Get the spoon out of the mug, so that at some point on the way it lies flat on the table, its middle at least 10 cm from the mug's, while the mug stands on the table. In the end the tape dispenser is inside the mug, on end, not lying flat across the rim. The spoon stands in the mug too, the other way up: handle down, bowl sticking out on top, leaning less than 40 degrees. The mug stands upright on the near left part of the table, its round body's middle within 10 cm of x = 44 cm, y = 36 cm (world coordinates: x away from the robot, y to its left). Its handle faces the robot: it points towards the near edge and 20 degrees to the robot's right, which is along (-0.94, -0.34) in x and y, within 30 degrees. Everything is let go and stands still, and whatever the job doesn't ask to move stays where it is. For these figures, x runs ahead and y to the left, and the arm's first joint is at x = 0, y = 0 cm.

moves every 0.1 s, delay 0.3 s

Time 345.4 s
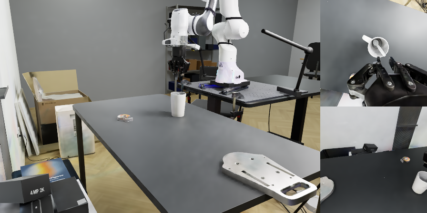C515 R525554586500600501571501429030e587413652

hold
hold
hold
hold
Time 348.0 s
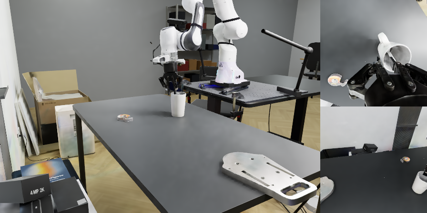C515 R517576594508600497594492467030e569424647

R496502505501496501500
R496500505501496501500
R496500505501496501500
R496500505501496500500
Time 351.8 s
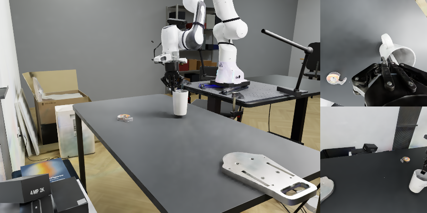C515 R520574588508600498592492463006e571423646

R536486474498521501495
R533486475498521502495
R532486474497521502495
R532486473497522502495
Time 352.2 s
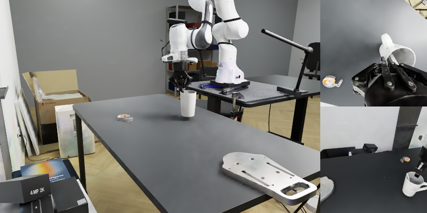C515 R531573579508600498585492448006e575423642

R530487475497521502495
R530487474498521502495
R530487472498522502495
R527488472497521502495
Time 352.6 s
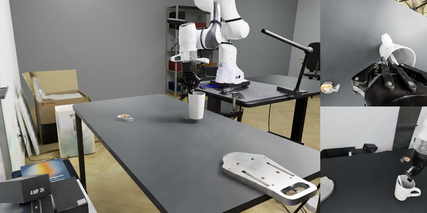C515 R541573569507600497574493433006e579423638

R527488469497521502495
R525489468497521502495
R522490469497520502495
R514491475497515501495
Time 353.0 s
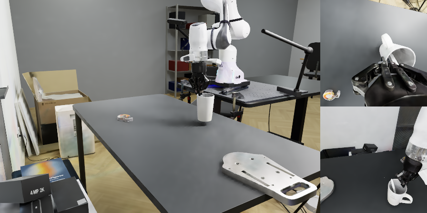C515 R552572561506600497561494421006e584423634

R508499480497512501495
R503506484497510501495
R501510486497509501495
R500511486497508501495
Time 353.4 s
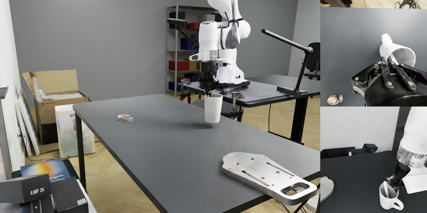C515 R561571554504600496548494413006e588423631

R499509488497507501495
R497507489497505501495
R495505491497504501495
R494504492497504501495
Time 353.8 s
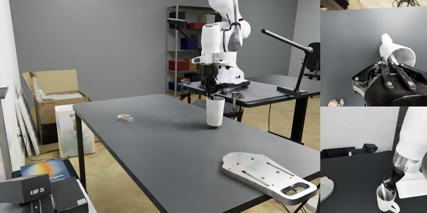C515 R563576551504600496543495410006e588425628

R494504492496504501495
R494502492496504501495
R495501493497504501495
R496501494497504501495
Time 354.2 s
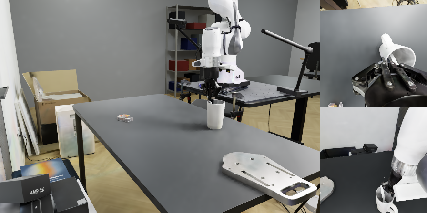C515 R563578551504600496542494410006e587427626

R496501495497504501495
R496501495497504501495
R496501495497504501495
R496501495498504501495
R497501496498503501495
R498500497
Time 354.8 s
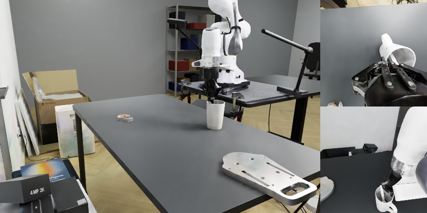C515 R563578550504600495542494409006e587427626

hold
hold
hold
R500500500500500500518
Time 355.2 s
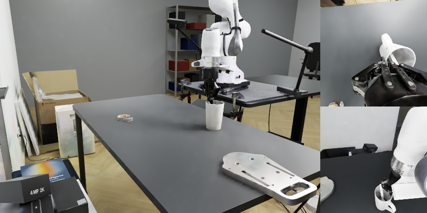C515 R562579549503600493540493409006e588428625

R500500500500500500518
R500500500500500500518
R501500501500500499506
R501500502
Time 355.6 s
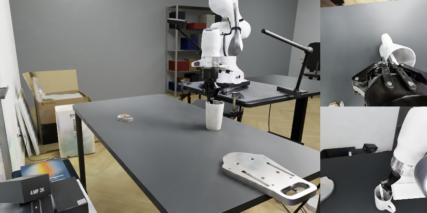C515 R562578549503600493539492408017e588428625

hold
hold
hold
hold
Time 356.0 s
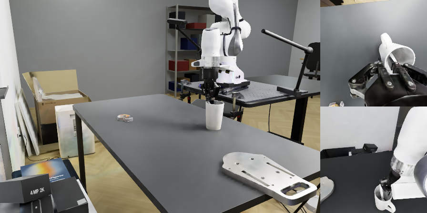C515 R562578549503600492539492408023e588428625

hold
hold
hold
hold
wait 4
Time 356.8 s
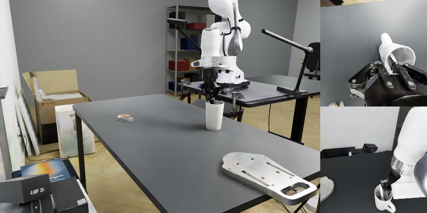C515 R562578549503600492539492408023e588428625

R500490501
R500480500
R500471498501499501500
R499462496501498501500
R499465487502492502500
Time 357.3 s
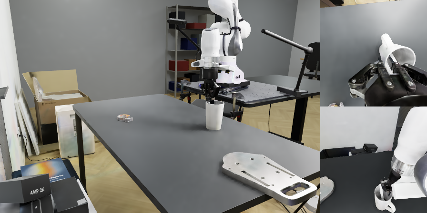C515 R562578549504600493539492408023e588427626

R498472482503488503500
R498481479503487504500
R496489483503490504500
R496495485503491504500
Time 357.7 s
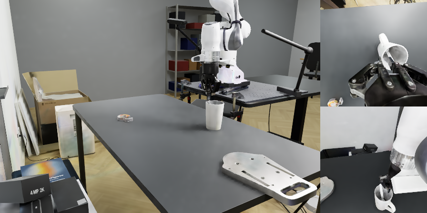C515 R562570547505600494544493411023e589425628

R494498486503491504500
R494500485503491504500
R493502485503492504500
R494502485503492504500
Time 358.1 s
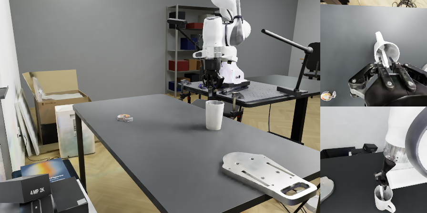C515 R563567543504600496551495414023e590424628

R494502485502493504500
R494502485502493505500
R494501487502494504500
R494501491502495504500
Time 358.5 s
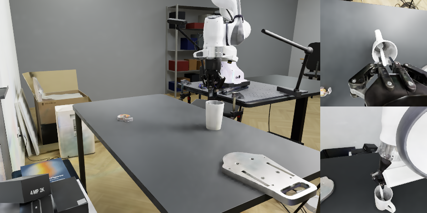C515 R563567540504600498557496418023e590426627

R494501493502497504500
R493501495501498504500
R494501496501498504500
R494501496501498504500
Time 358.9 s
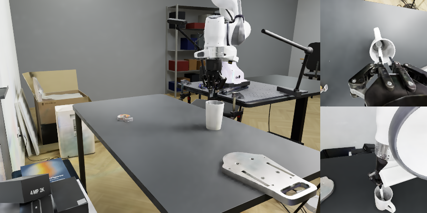C515 R563567538503600499561497420023e590427625

R495501496501499503500
R496501497
R497501499
R497501500
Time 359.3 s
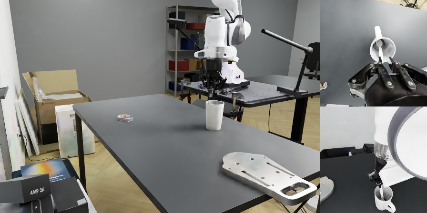C515 R562567537502600499563498422023e590427625

hold
hold
hold
hold
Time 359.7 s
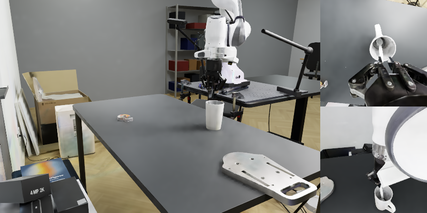C515 R561567536500600500563500422023e590428624

hold
R503509502
R505518504
R506525504
R504529503
R502522501
R500519500
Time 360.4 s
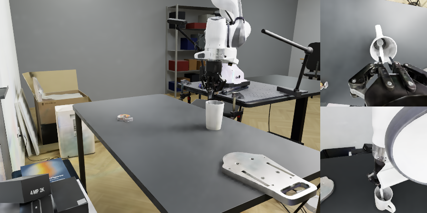C515 R562570537500600502562501422023e589429623

R500515499
R499514498
R499510497
R499510497
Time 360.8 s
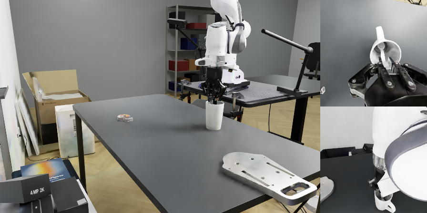C515 R563576538501600502562501422023e589432620

R499509496
R499510496
R499511496
R499511496
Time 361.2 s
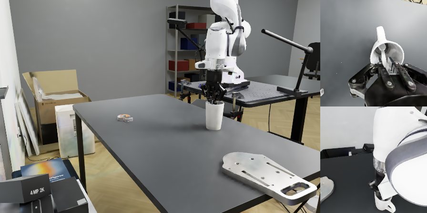C515 R563579539501600502562501422023e588433619

R499509495
R499506495
R499503495
R499502496
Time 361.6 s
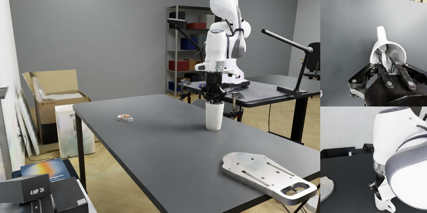C515 R563582539501600502562501422023e588435618

R499501496
R499501498
hold
hold
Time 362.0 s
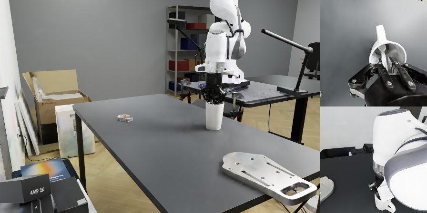C515 R563582538500600501562501422023e587435617

hold
hold
hold
hold
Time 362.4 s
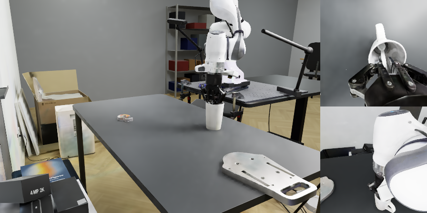C515 R562583537500600500562500422023e587436617

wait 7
R500499501500500500477
R500499500500500500477
R500499500500500500478
R500499500500500500488
R500499500500500500488
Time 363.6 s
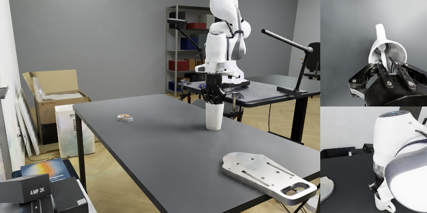C515 R562583537500600500562500422017e587436617

R500499500500500500488
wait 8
R500479500
R500459500
R501441501
R503431505
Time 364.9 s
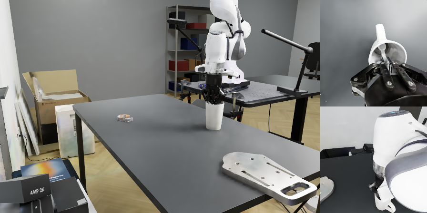C515 R562583537500600500562500422012e588435617

R505428507
R507430508
R502441515502505493490
R496452522502509489490
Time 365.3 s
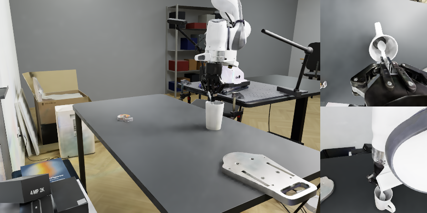C515 R561568536498600499562501422012e590429623

R488478529502514484490
R482500533501516481490
R488510525501511484490
R488518523501511483490
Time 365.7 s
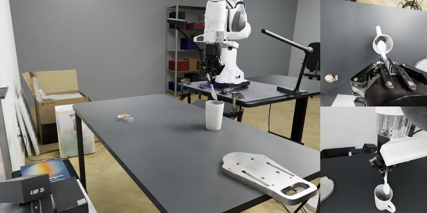C515 R559549539501600501557500418012e593420633

R490520520500513481490
R495518512499510483490
R490520514499511483490
R487522515499513481490
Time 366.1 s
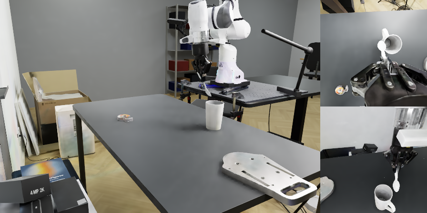C515 R551550550514599502543496410012e589419637

R491517509499511484490
R486518511499512483490
R483519511498513481490
R487515504497510483490
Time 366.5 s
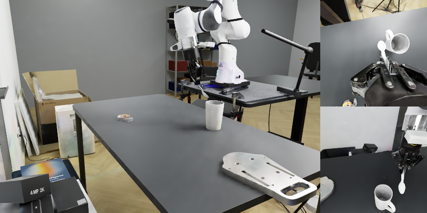C515 R546556558526596501528493404012e584421637

R481518506497512482490
R479520507497514481490
R484516502497511484490
R480518504496512483490
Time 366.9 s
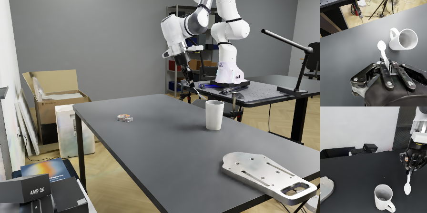C515 R541560566538592498514492401012e578424638

R479519506496514482490
R483515501496511484490
R479517504496513484490
R476519505495515482490
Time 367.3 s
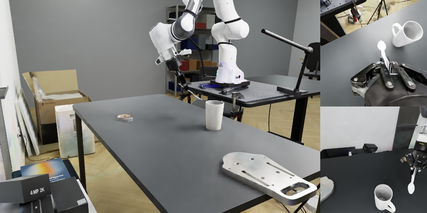C515 R536565573549587494498494400012e570428638

R481515501495512485490
R478520503495513483490
R476523504495515482490
R480520499494512484490
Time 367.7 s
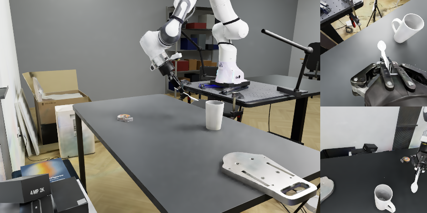C515 R530570580558580488484497401012e562434639

R480527498494512483490
R481533496493512482490
R482533494493511482490
R486538490492508483490
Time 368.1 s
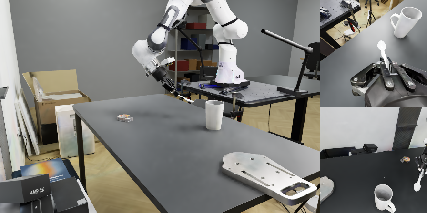C515 R525576587566572480471500404012e554442641

R489538486491506485490
R492536481490504487490
R494531478490503489490
R494524478490503490490
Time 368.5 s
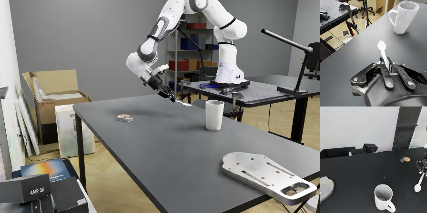C515 R521587591575561473463505407012e544455643

R494515478490503492490
R493511479490503494490
R493508480491503495490
R495507481491503496490
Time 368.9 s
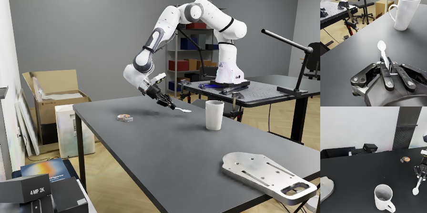C515 R521595591579555473463506407012e540466643

R496508482492503496490
R497508483492504496490
R497509483492504496490
R497507483492504496490
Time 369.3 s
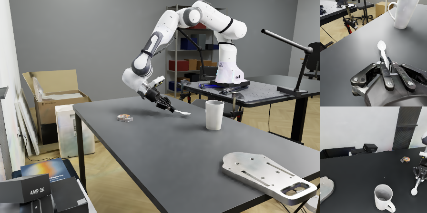C515 R521598590580553472464506407012e538472643

R497504483492503496490
R496502483492503497490
R496500483492503497490
R497500483492504497490
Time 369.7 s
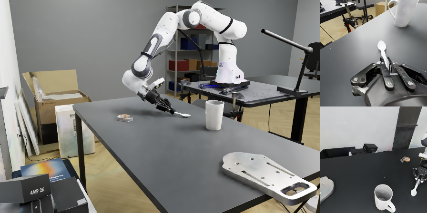C515 R521601590580553472463506407012e538474643

R497500483492503497490
R498500487493503497490
R498501491494502498490
R498501496496501499490
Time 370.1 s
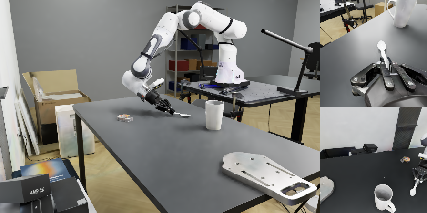C515 R520601588580551470462504408012e537476643

R499500498
hold
R501498499
R501498500
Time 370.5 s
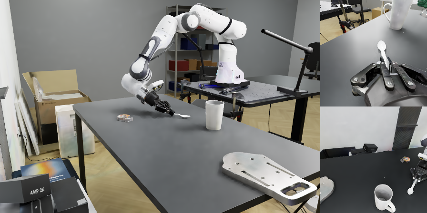C515 R520602586581548466460501408012e537478644

R502498501
R501499501
R501499501
R501499501
